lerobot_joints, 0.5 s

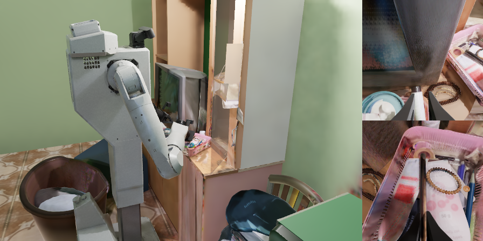R joints -15 -32 59 114 -47 -44 -25, 431 85 75, 50 52 -69, 70 -71 -2, 7. L joints -36 45 -10 -138 51 26 -43, 369 256 151, 81 2 -58, 1 -100 -1, 15. Camera -298 -1634 888, 34 87 -34, 93 -36 0
{"right_j1.pos": -15.3, "right_j2.pos": -31.9, "right_j3.pos": 58.6, "right_j4.pos": 113.6, "right_j5.pos": -46.7, "right_j6.pos": -44.5, "right_j7.pos": -24.5, "right_grip.pos": 8, "left_j1.pos": -35.9, "left_j2.pos": 45.2, "left_j3.pos": -9.5, "left_j4.pos": -137.9, "left_j5.pos": 50.5, "left_j6.pos": 26.4, "left_j7.pos": -42.6, "left_grip.pos": 17}

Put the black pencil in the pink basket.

{"right_j1.pos": -15.4, "right_j2.pos": -31.9, "right_j3.pos": 58.7, "right_j4.pos": 113.6, "right_j5.pos": -46.8, "right_j6.pos": -44.5, "right_j7.pos": -24.5, "right_grip.pos": 20, "left_j1.pos": -35.9, "left_j2.pos": 45.2, "left_j3.pos": -9.5, "left_j4.pos": -137.9, "left_j5.pos": 50.5, "left_j6.pos": 26.4, "left_j7.pos": -42.6, "left_grip.pos": 18}
